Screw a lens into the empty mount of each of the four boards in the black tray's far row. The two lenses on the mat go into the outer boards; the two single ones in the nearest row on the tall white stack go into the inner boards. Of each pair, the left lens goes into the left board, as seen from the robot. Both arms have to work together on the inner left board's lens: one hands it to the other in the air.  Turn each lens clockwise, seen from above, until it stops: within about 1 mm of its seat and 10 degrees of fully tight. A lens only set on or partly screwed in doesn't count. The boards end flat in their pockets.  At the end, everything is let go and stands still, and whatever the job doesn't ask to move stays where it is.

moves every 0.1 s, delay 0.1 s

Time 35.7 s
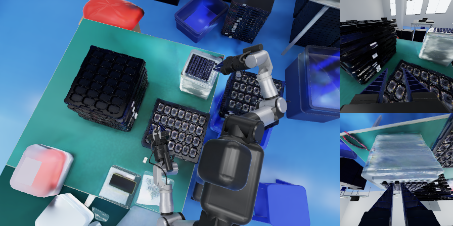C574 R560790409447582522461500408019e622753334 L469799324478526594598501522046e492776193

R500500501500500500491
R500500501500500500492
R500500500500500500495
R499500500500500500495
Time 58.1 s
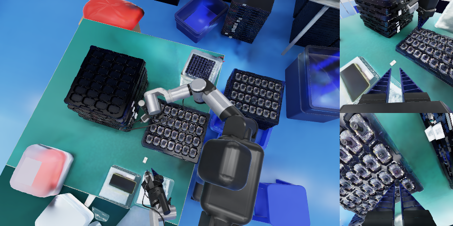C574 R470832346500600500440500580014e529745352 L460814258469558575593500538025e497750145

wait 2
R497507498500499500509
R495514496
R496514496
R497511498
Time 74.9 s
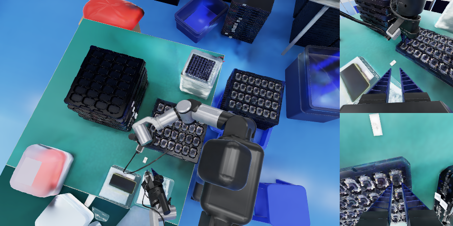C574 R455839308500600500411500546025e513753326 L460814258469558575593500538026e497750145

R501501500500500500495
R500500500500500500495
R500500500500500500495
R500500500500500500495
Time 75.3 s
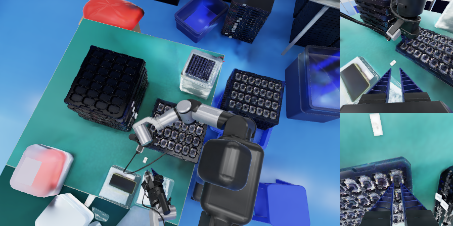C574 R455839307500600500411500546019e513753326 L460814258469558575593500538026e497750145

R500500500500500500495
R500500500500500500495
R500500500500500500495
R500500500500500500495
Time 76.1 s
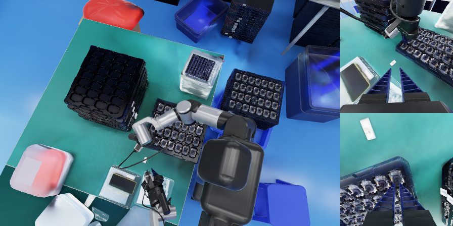C574 R455839307500600500426500567014e513754325 L460814258469558575593500538026e497750145

R501501500500552500500
R501501500499552500500
R501501499499553500500
R501501499499553500500
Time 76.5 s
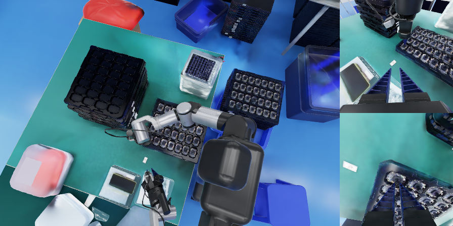C574 R456839308499600501498499600014e513755323 L460814258469558575593500538026e497750145

R501501498499552500500
R500501499499552500500
R500500498499552500500
R500500498499552500500
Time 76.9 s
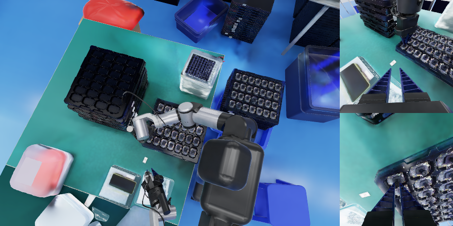C574 R456840308500600501572500569014e514758324 L460814258469558575593500538026e497750145

R500501498499552500500
R500501498499552500500e510515498
R500501498499552500500
R500500496499553501500
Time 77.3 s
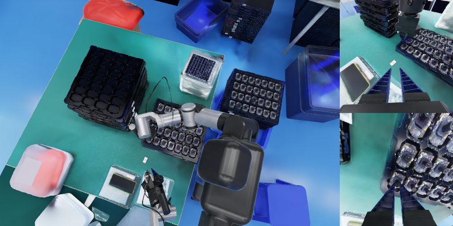C574 R456840308500600501600500494015e518762324 L460814258469558575593500538026e497750145

R499500497499552501500
R499500497499551501500
R499500498499552501500
R499500498499529500500
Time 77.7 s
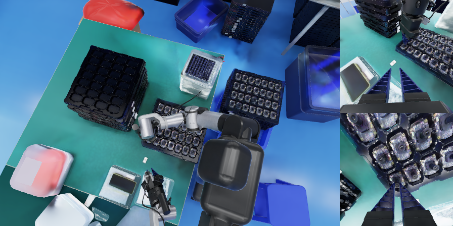C574 R456840308500600501564500423015e522768322 L460814258469558575593500538026e497750145

R499500499499505500500e500498503
Re499497505
hold
hold
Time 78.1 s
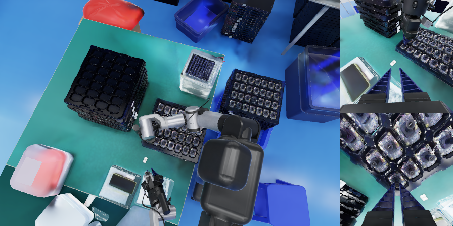C574 R456840307500600500552500415014e523768322 L460814258469558575593500538026e497750145

hold
R500500500500501500514
R500500500500501500512
R500500500500500500507
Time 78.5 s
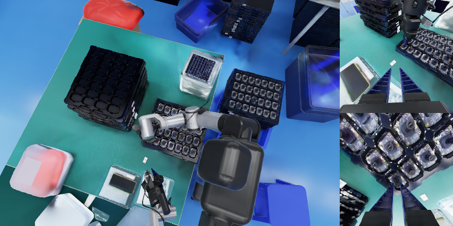C574 R456840307500600500552500414022e523768322 L460814258469558575593500538026e497750145

hold
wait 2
R500489500
R500478500
R502472508500498501500
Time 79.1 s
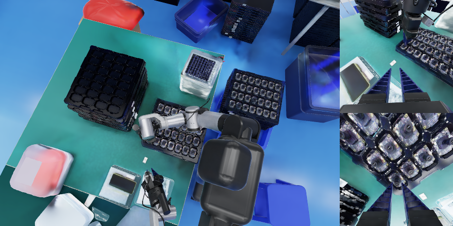C574 R456838307501600500552499414026e523768323 L460814258469558575593500538026e497750145

R507472516500495501500
R510473521500494500500e506488530
R510473520500495500500e505485531
R510472522502494500500
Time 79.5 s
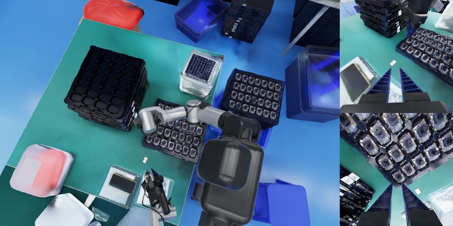C574 R459826314500600499557499418026e524765331 L460814258469558575593500538026e497750145

R510472518501494500500
R509472519500495501500
R509472520500494501500e507480527
R506483513500497500500e505480523
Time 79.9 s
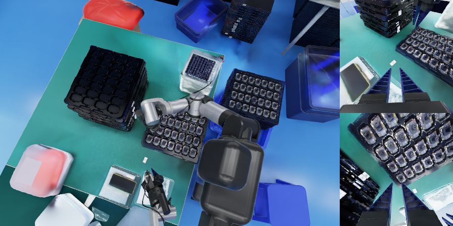C574 R464814321500600499564499423026e526760339 L460814258469558575593500538026e497750145

R502493507
hold
hold
hold
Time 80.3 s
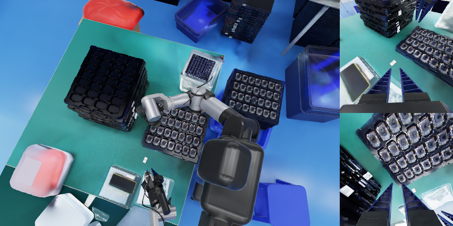C574 R465811324500600500565500424026e527755345 L460814258469558575593500538026e497750145

hold
hold
hold
hold
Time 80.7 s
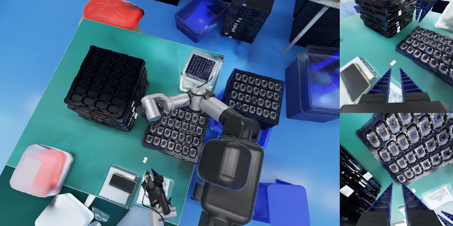C574 R465811324500600500565500424026e527755345 L460814258469558575593500538026e497750145

hold
hold
hold
hold
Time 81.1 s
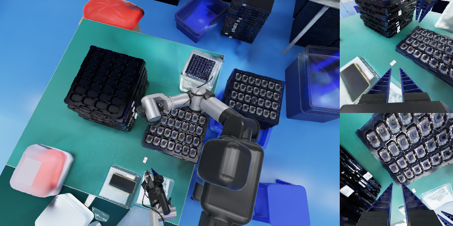C574 R465811324500600500565500424026e527755345 L460814258469558575593500538026e497750145

hold
hold
hold
hold
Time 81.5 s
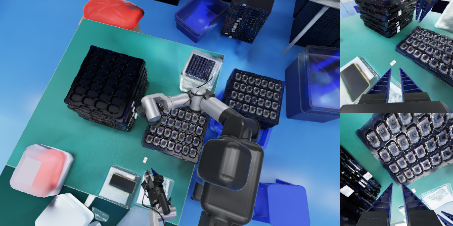C574 R465811324500600500565500424026e527755345 L460814258469558575593500538026e497750145

done
